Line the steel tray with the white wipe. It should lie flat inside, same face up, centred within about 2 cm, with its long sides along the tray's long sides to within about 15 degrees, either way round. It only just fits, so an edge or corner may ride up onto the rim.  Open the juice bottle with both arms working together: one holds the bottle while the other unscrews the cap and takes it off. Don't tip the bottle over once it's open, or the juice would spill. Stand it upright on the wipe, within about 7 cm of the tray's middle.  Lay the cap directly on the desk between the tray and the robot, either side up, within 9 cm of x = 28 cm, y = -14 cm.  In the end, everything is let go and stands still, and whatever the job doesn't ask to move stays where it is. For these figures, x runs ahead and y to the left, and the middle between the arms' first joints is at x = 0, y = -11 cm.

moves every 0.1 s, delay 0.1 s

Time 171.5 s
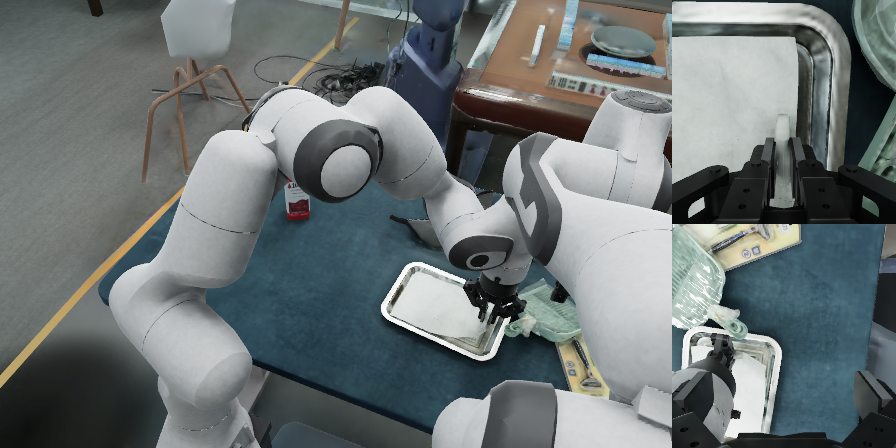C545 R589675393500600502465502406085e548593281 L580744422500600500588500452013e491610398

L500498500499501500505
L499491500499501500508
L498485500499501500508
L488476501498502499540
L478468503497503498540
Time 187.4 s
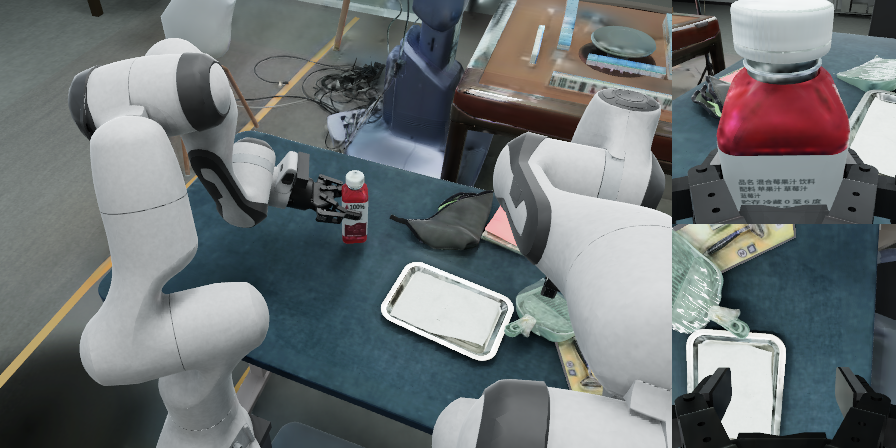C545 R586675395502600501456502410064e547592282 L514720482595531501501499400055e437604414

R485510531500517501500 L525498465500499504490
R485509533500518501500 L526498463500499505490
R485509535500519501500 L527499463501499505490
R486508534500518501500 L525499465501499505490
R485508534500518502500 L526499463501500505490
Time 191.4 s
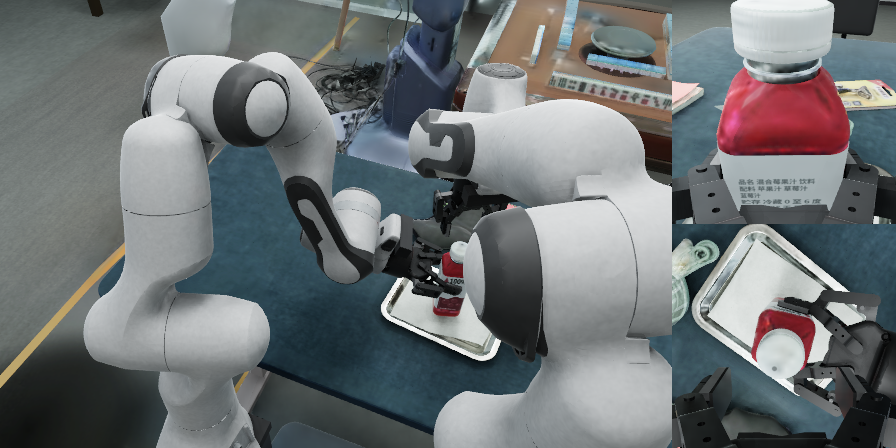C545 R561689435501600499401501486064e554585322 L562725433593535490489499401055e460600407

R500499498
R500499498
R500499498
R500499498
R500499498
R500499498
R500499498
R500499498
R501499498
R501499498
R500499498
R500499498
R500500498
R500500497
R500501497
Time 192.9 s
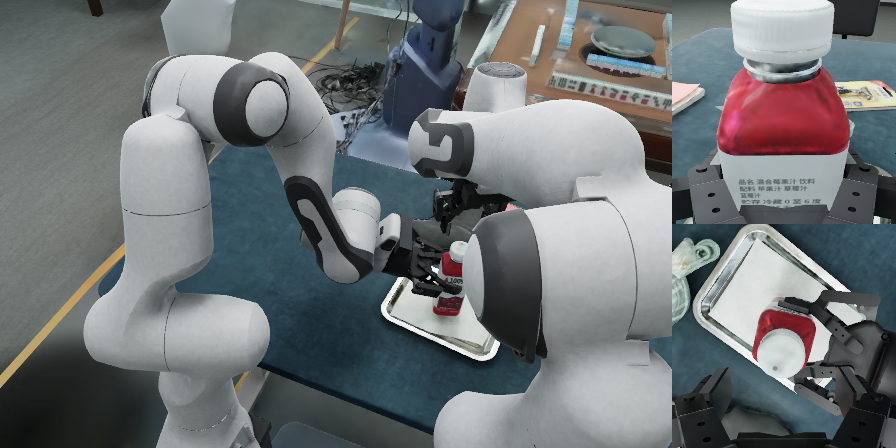C545 R561688435501600500401501486064e554585321 L562725434593535490490499401055e460600407

R500501498
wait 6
R500509500
R501517501
R501524502
R501528504
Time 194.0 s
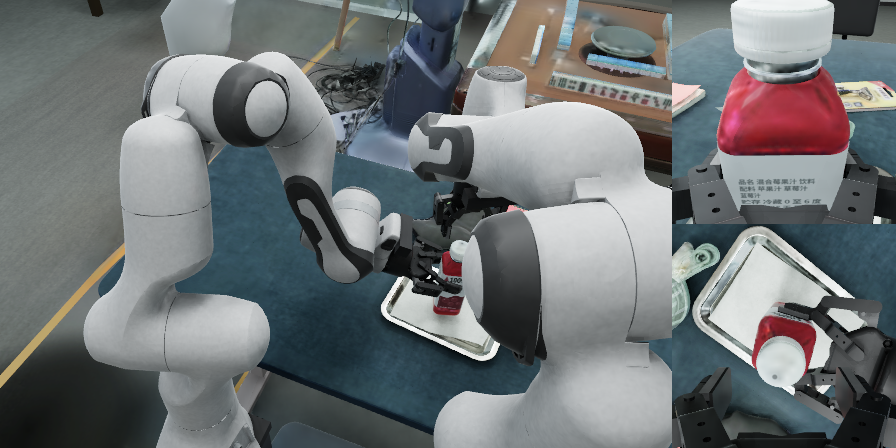C545 R561690434502600499401502487064e554585321 L562725434593535490489499401055e460600407

R500528506
R499522508
R498520509
R498518509
R499518509
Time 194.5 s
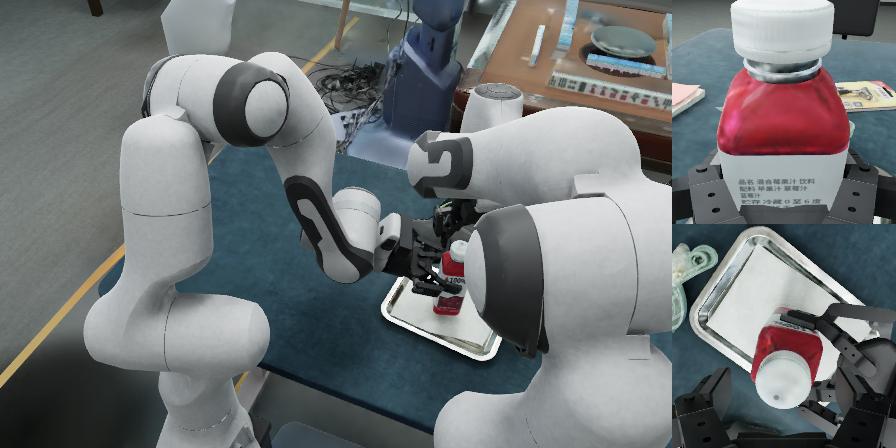C545 R562696433503600500401503486064e554585323 L562725434593535490489499401055e460600407

R499516509
R498516508
R498516509
R498516508
R498515508
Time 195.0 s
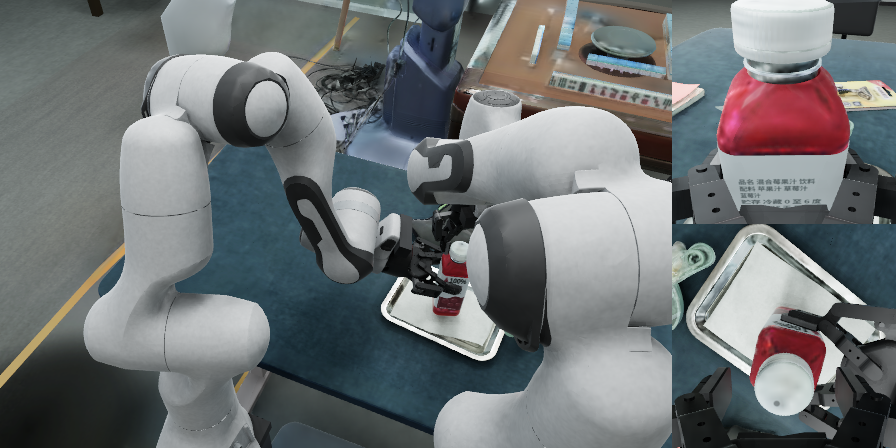C545 R562699433503600500401503486064e555585324 L562725433593535490489499401055e460600407

R498513508
R499511508
R499509509
R499509509
R499508508
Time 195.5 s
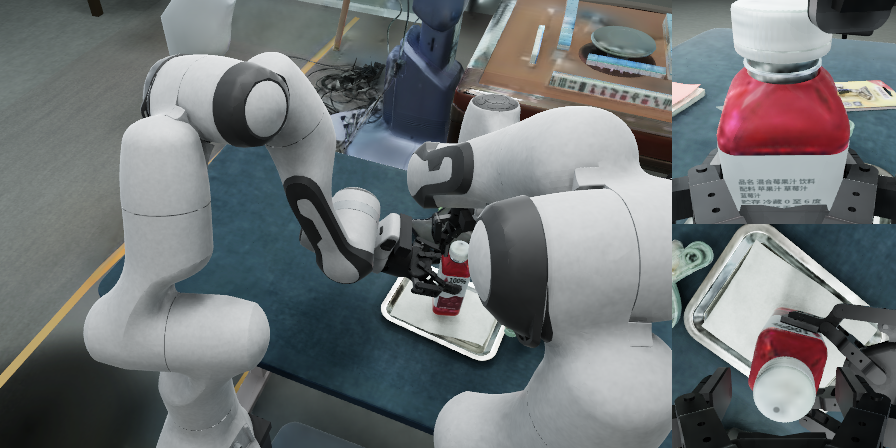C545 R562701433503600500401502486064e556585326 L562725434593535490490499401055e460600407

R499506507
R499502506
R500498505
R500496503
R501496501
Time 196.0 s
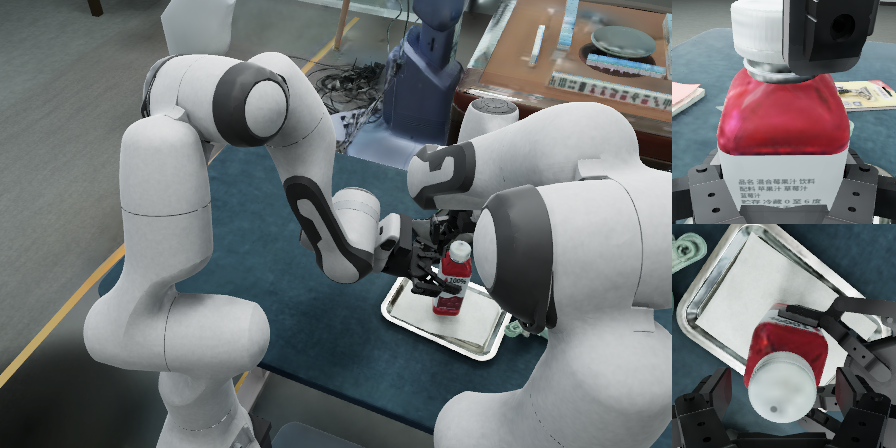C545 R561703435501600500401501486064e557586329 L562725434593535490490499401055e460600407

R501497499
R501499497
R500499496
R500499496
R500499497
R500499497
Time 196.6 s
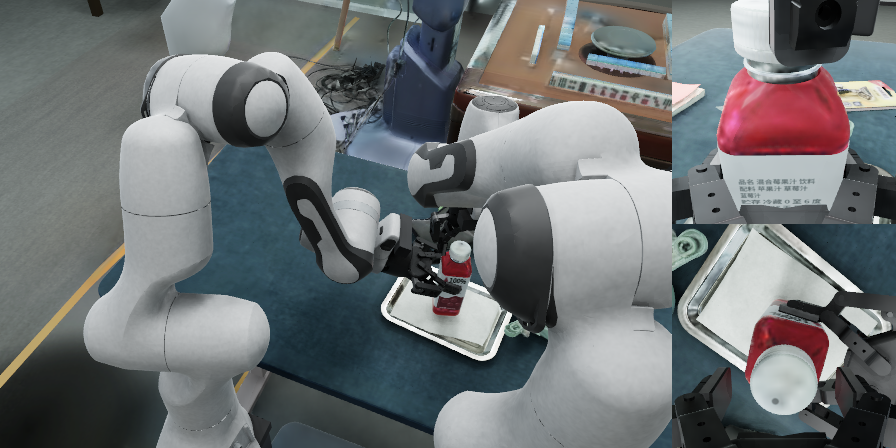C545 R561703436501600500401501486064e557586329 L562725434593535490490499401055e460600407

R501499498
R501499498
R501499499
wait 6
R500498499500499500460
R500499499500499500460
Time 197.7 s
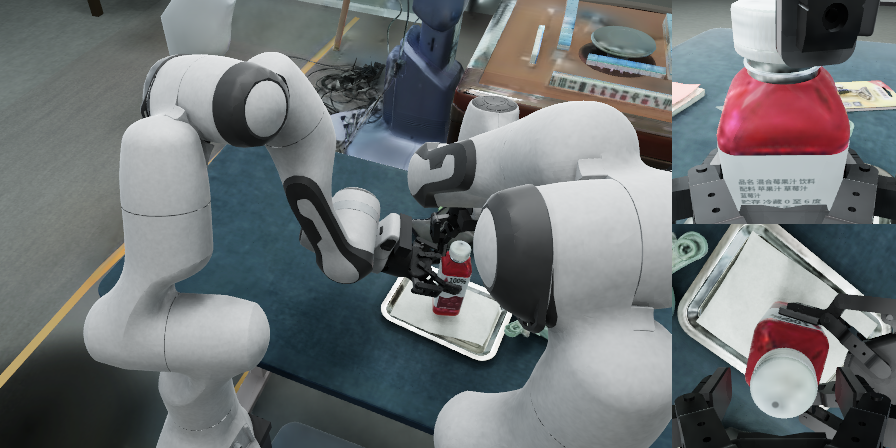C545 R561703436501600499401501486063e557586329 L562725434593535490490499401055e460600407

R500499499500500500460
R500499499500500500460
R500500499500500500462
R500500499500500500462
R500500499500500500462
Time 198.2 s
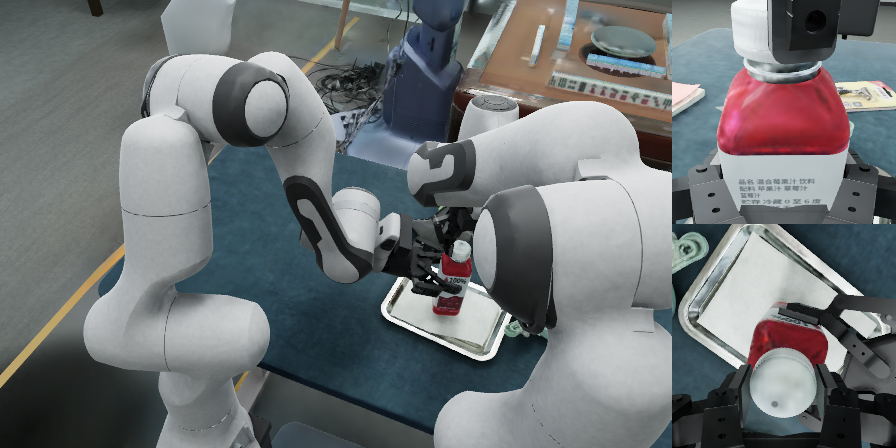C545 R561703435501600499401501486038e557586329 L562724434593535490490499401055e460600407

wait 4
R500500499500477500490
R500500499500454500490
R500500499500435500490
R500500499500427500490
R500501500500424500490
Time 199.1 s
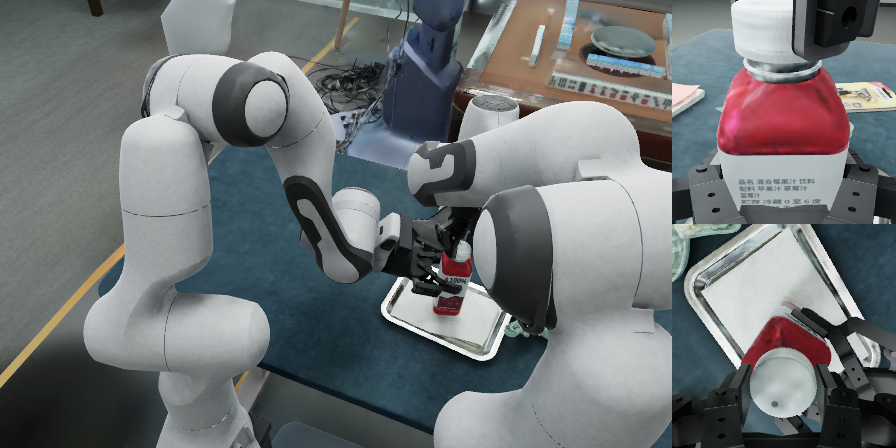C545 R561702435502600500416501445038e557585329 L562724433593535490490499401055e460600407

R500501500500425500490
R500501500500445500490
R499501500500445500490
R499501500500439500490
R500502500500430500490
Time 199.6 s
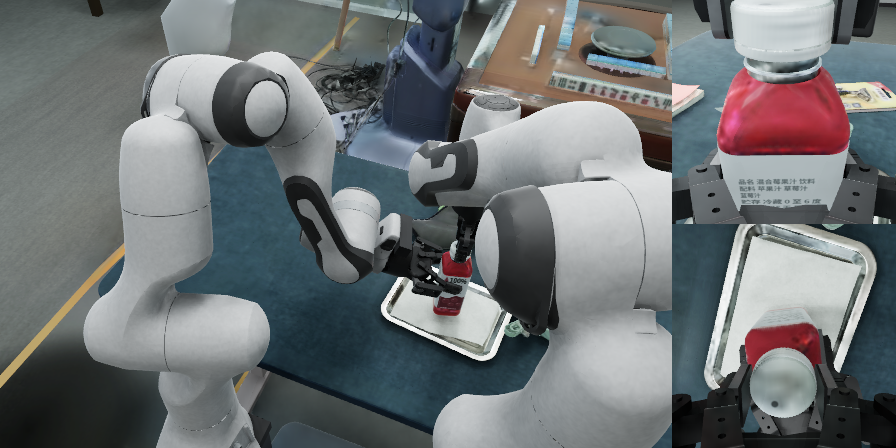C545 R560702435501600501485501401038e558585328 L562724433593535490489499401055e460600407

R500502500500426500490
R500500499499439500490
R500500499499453500490
R501497499499464500490 L502499501
R501493499499469500490 L502499501
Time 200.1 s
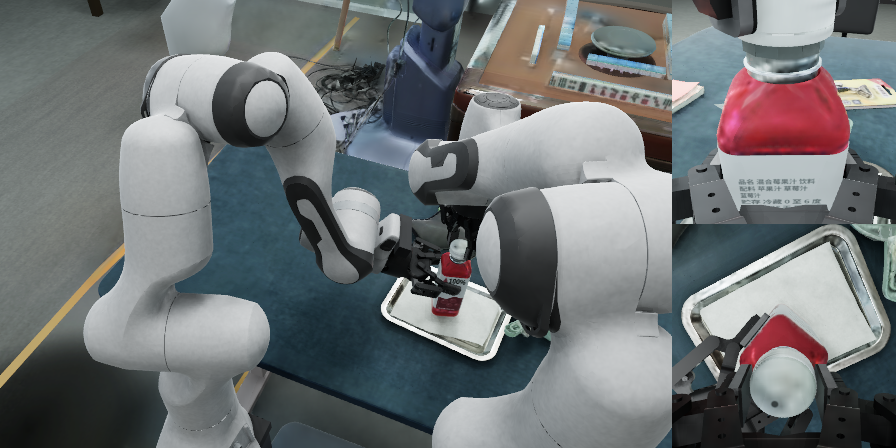C545 R560701434500600502559502419038e558585327 L562725433593536490490499401055e460600407

R501489499499474499490 L502499501
R500485499499478500490
R500485499499484500490
R500486501499488500490
R499489503500491500490
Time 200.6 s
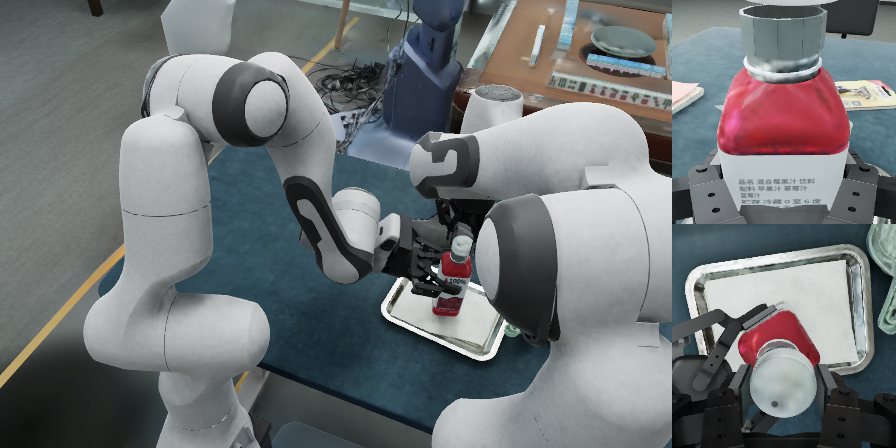C545 R560697432500600501580501440038e557585325 L562725433593535490490499401055e460600407

R498492504500493501490
R498496504500495501490
R498499504500497501490
R498500504
R497500504
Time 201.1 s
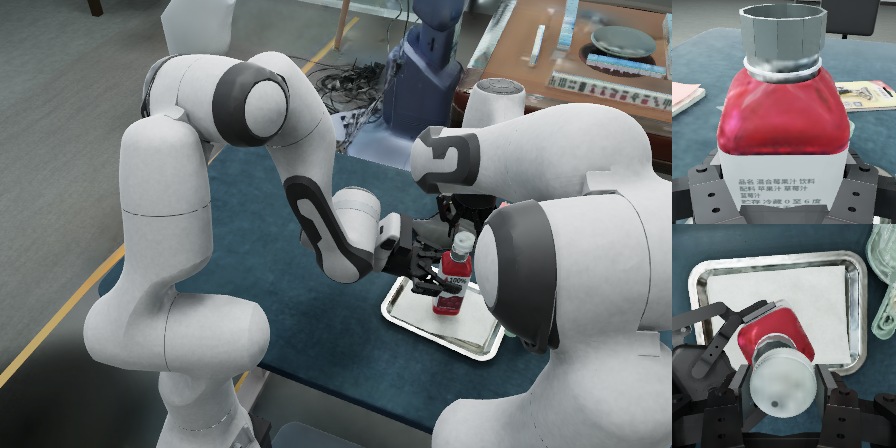C545 R561695432500600501583500444038e556585323 L562724434593535490490499401055e460600407

R497500504
R498500504
R498501504
R499501503
R499502503
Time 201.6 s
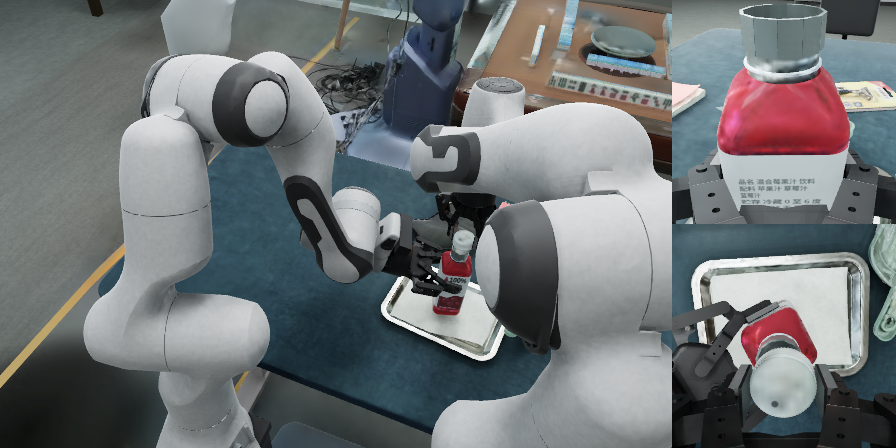C545 R560694433500600502584501446038e557585323 L562724434593535490490499401055e460600407

R499503502
R499503502
R499503502
R499503502
R499502502
R499501502
hold
